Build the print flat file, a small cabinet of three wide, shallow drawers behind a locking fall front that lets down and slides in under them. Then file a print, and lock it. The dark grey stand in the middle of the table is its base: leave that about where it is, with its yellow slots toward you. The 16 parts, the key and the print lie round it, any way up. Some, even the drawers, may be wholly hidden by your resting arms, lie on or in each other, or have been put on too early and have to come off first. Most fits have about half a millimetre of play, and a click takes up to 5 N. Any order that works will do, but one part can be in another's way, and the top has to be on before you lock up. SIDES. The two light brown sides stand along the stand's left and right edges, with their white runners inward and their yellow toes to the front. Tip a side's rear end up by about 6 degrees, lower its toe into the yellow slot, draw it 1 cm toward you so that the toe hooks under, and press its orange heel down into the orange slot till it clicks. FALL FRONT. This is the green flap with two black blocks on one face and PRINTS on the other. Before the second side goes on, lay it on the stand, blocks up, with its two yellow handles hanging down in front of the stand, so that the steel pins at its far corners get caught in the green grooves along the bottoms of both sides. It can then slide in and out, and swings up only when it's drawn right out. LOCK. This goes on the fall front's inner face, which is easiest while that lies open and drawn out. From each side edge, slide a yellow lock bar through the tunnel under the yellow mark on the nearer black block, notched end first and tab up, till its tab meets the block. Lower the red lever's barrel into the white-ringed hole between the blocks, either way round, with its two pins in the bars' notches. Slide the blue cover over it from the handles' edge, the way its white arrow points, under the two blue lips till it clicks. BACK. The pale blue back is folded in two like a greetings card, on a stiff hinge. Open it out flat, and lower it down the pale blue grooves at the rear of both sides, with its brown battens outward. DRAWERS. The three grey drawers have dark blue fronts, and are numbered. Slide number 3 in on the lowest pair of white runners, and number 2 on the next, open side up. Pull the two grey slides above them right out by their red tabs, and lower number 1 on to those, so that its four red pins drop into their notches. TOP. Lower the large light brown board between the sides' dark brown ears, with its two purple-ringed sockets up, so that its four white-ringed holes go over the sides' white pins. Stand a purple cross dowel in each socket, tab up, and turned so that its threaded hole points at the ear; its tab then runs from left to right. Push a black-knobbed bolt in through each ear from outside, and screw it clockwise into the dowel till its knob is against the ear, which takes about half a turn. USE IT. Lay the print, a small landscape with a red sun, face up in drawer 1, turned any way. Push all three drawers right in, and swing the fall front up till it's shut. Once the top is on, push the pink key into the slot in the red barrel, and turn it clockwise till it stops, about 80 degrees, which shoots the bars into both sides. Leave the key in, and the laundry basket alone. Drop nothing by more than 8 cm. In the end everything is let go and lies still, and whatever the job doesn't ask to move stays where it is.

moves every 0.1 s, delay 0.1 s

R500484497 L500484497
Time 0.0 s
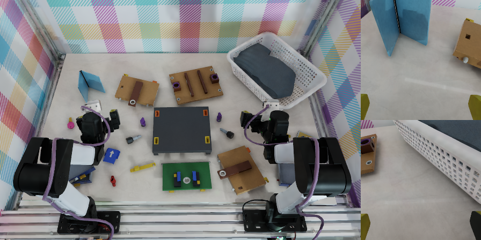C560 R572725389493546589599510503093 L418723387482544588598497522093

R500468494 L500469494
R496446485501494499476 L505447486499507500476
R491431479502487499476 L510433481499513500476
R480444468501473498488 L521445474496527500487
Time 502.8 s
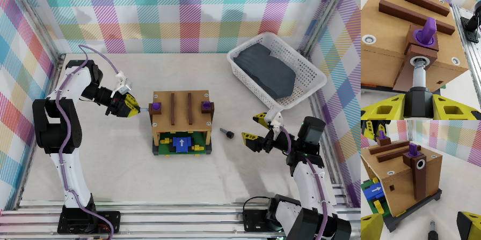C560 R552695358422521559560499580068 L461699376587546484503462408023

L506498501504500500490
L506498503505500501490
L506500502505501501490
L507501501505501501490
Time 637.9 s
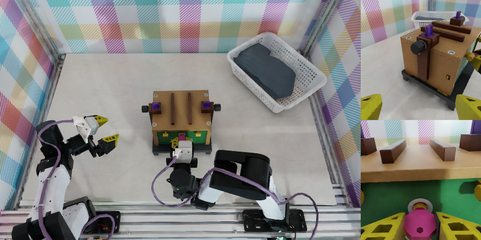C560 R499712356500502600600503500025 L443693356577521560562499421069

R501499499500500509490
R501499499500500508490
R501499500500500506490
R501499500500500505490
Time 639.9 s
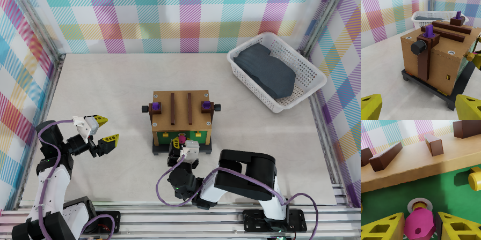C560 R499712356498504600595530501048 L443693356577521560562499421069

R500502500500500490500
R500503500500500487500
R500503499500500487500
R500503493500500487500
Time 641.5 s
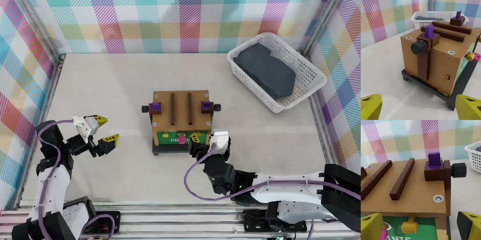C560 R526693356477520595597510521069 L443693356577521560562499421069

R553527495483442471500
R543528490490439482500
R544514488498438496500
R539491487509442509500
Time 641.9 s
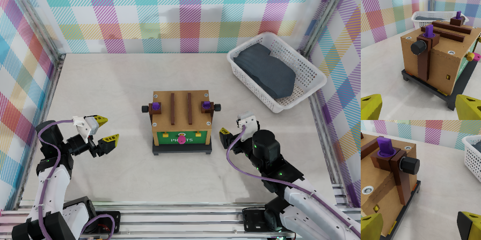C560 R545702360461542582590497544069 L443693356577521560562499421069

R534474487518446517500
R521468486521454518500
R510465484522461516500
R497464484522469511500
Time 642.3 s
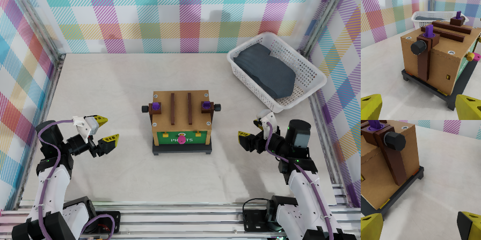C560 R557704361439536570577509563069 L443693356577521560562499421069

R486467486520475505500
R483474490516481501500
R490481495512488500500
R493486498509491499500
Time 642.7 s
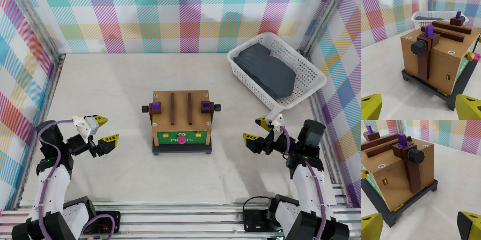C560 R554699358426525563566506575069 L443693356577521560562499421069

R495488500508493499500
R497491500506495499500
R498496500503497500500
hold
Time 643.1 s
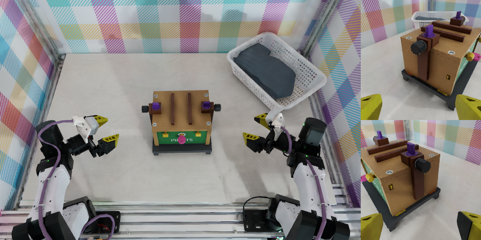C560 R553695358423521560561500579069 L443693356577521560562499421069

hold
hold
hold
hold
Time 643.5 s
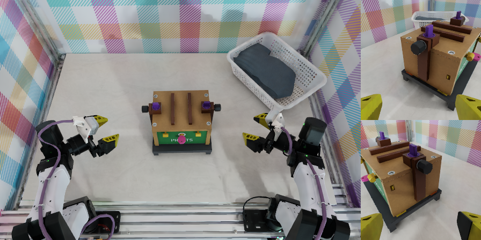C560 R553695358422521559561500579069 L443693356577521560562499421069

hold
hold
hold
hold
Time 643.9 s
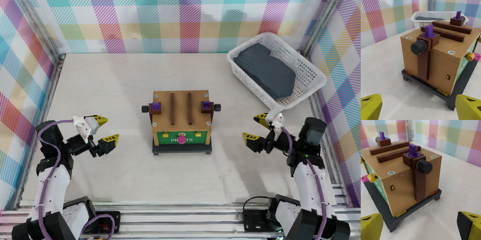C560 R553695358422521559561500579069 L443693356577521560562499421069

hold
hold
hold
hold
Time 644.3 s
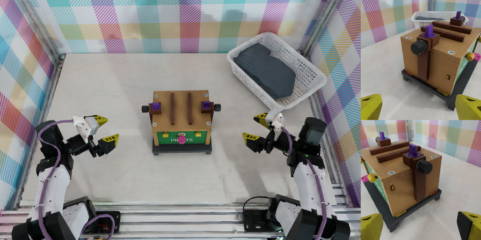C560 R553695358422521559561500579069 L443693356577521560562499421069

hold
hold
hold
hold
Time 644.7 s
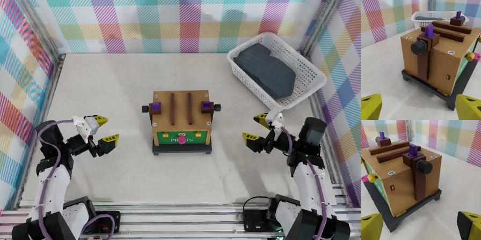C560 R553695358422521559561500579069 L443693356577521560562499421069

done
